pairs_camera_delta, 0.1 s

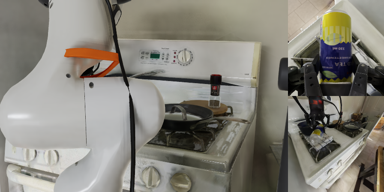R -246 -37 1190, -41 91 0, -42 -19 89, 58. Camera 358, 0 -98 -22

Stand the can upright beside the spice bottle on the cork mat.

position x=+12 y=-3 z=+3 rotation rx=+0.9 ry=+0.9 rz=-2.3 grip=-40
